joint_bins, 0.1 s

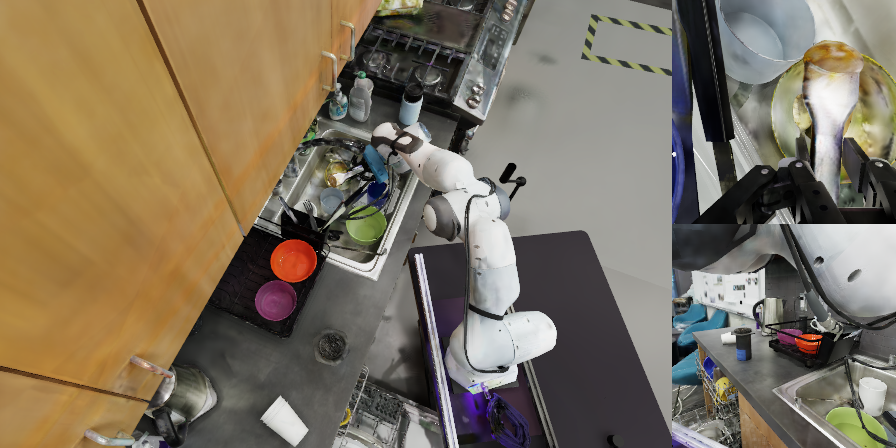R joints -83 56 6 -78 54 132 23, 725 270 74, 5 69 -72, 77 43 47, 31. Camera -182 421 1445, 45 -4 -89, -10 -99 0

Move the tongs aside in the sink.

128 128 128 128 128 128 128 91
